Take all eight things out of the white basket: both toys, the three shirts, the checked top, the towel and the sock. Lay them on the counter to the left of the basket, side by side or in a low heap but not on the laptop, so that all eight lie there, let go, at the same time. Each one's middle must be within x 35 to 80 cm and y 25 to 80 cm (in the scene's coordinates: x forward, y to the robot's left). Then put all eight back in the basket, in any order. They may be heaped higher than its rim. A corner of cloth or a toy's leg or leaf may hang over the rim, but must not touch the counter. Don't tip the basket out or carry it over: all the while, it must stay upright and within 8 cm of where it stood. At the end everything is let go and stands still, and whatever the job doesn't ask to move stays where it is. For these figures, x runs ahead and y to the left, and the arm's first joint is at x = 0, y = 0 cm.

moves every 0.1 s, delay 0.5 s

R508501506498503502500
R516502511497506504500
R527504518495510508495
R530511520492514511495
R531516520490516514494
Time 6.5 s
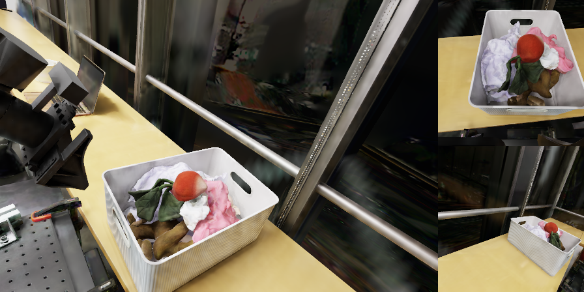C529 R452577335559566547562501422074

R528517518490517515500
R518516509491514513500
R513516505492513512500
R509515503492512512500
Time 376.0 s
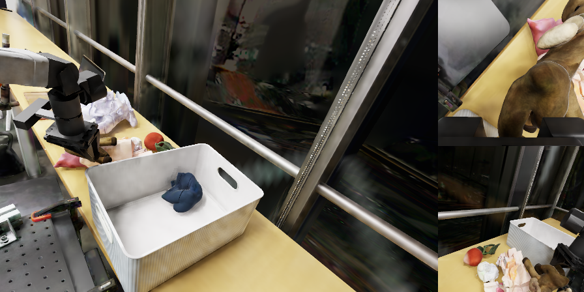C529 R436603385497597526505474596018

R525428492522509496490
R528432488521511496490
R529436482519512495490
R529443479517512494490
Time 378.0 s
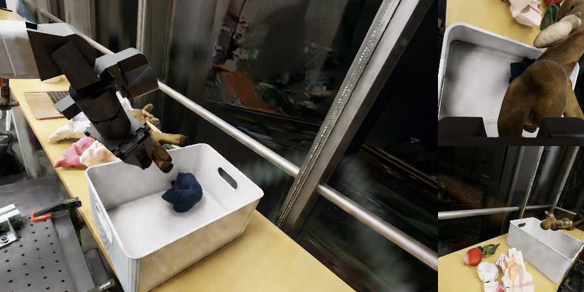C529 R479576350520585548554449567017

R514515495494506500490
R511517496493505500490
R510520497492504501490
R509523497492504501490
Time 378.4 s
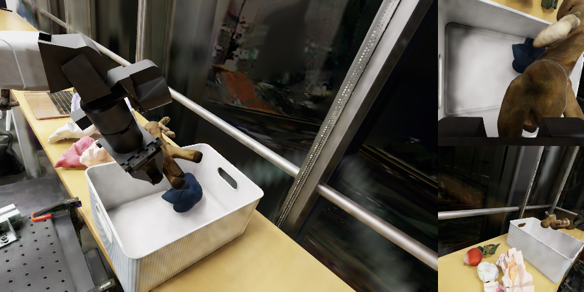C529 R487582342523588540563455563017

R508526499491504502490
R507525501492503502490
R506521502493503501490
R507507503496502499490
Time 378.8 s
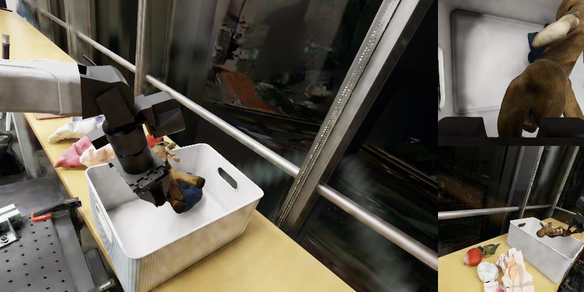C529 R489594340518594530568466565017

R509500504497502497490
R510496505498502496490
R511495507499502495490
R511494508500502495490
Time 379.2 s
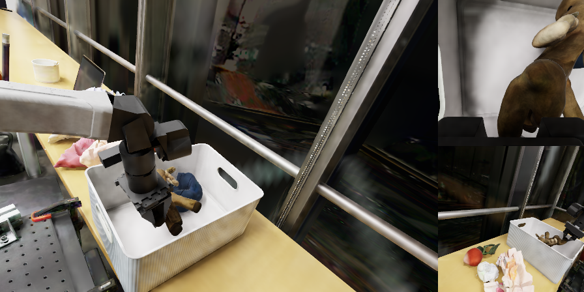C529 R490607339510598520572479567017

R510489508501502495490
R511488508501501494490
R512487508501501494490
R511488508501501494490
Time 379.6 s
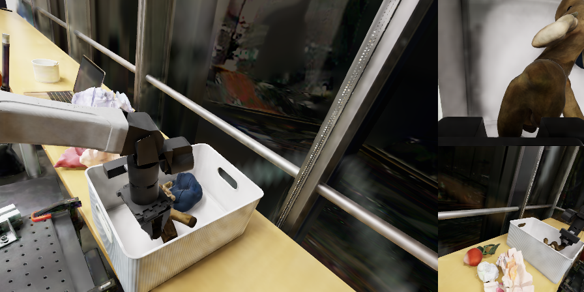C529 R489615337505599512573488567017

R511490509501501495490
R511491508501501495490
R511488509502501494490
R511486509502501494490
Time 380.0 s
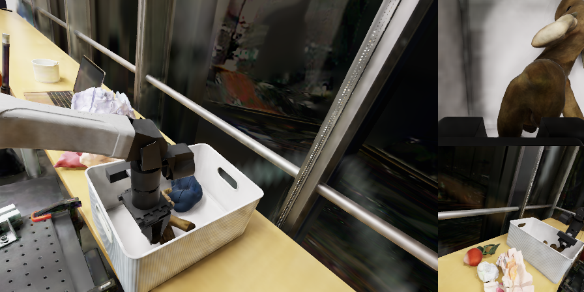C529 R489619337503600509574492567017

R510485508502501494490
R510485508502501494490
R510484508502501493490
R510484508502501493490
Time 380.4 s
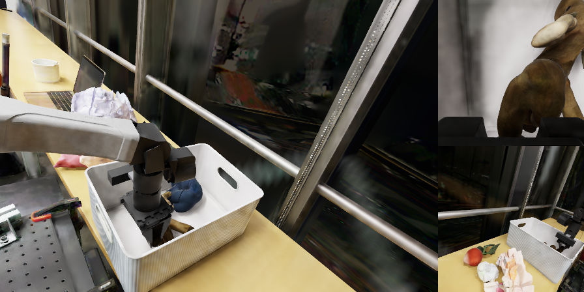C529 R489621337501600507574494567017

R509486507503501494490
R508489506503501495490
R506491504502500496490
R505492503502500497490
